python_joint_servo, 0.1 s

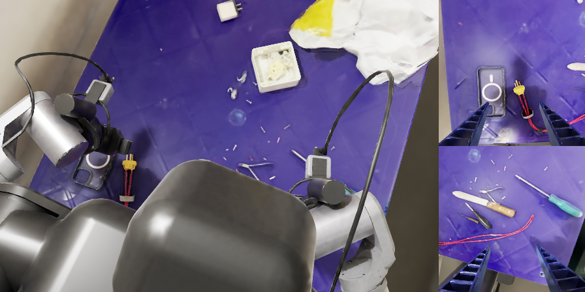R joints -10 -28 28 -134 -25 103 -60, 252 -131 193, 23 17 -96, 29 -95 -9, 71. L joints 13 47 -8 -126 37 75 59, 246 298 146, 28 -8 -96, 5 -99 10, 77. Camera 52 -35 1284, 23 9 -97, 37 -93 0
right.servo_j([-0.171, -0.484, 0.482, -2.342, -0.436, 1.801, -1.053])
right.gripper.move(0.071)
left.servo_j([0.220, 0.814, -0.143, -2.205, 0.641, 1.316, 1.035])
left.gripper.move(0.077)

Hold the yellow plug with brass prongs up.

right.servo_j([-0.819, -0.619, 0.801, -1.820, -1.033, 1.910, -0.777])
right.gripper.move(0.056)
left.servo_j([-0.053, 0.746, -0.232, -1.935, 0.733, 1.535, 0.961])
left.gripper.move(0.065)
